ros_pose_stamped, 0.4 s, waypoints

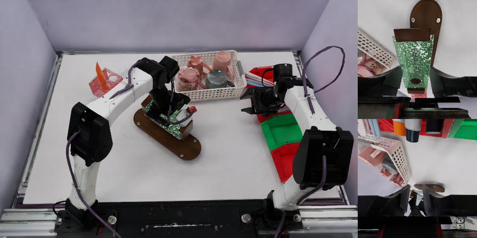R 374 -245 139, 39 24 -89, -91 -5 -41, 35. L 338 36 125, -12 -34 -93, -77 62 -13, 75. Camera -173 2 946, 52 -1 -86, -1 -100 0
right_pose: {position: {x: 0.3737, y: -0.2455, z: 0.1392}, orientation: {x: -0.722, y: 0.651, z: -0.066, w: 0.227}}
right_gripper: {position: 0.0351}
left_pose: {position: {x: 0.3383, y: 0.0355, z: 0.1254}, orientation: {x: 0.413, y: -0.891, z: 0.132, w: 0.131}}
left_gripper: {position: 0.0751}

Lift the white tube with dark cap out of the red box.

right_pose: {position: {x: 0.3902, y: -0.3002, z: 0.1339}, orientation: {x: -0.657, y: 0.706, z: -0.173, w: 0.201}}
left_pose: {position: {x: 0.3192, y: 0.0413, z: 0.1146}, orientation: {x: 0.422, y: -0.885, z: 0.095, w: 0.172}}
left_gripper: {position: 0.0345}
